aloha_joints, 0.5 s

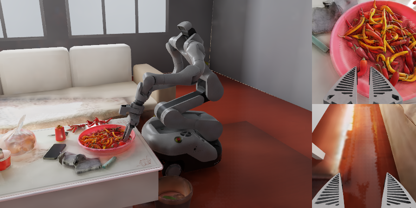R joints -67 0 -1 -102 -1 -54 0, 435 -228 -185, 51 0 -86, 2 -100 2, 119. L joints 6 62 43 -82 -77 70 8, 595 409 53, 37 -5 -93, -15 -99 0, 35. Base. Camera 948 1907 836, -33 -88 -34, -94 35 0
[0.107, 1.086, 0.745, -1.437, -1.340, 1.217, 0.132, 0.29, -1.172, -0.008, -0.015, -1.777, -0.016, -0.937, 0.003, 0.99, 0.000, 0.000, 0.000]

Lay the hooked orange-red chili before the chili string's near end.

[0.040, 1.076, 0.887, -1.378, -1.337, 1.132, 0.094, 0.30, -1.172, -0.008, -0.015, -1.777, -0.016, -0.937, 0.003, 0.99, 0.000, 0.000, 0.000]
